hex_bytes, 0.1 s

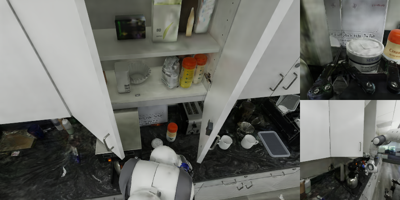R 53 1017 544, -25 23 94, 97 -1 25, 68. Camera 1166, 0 72 70, 100 0 0

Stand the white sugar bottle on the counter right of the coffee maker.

8028067FE800800800ACB
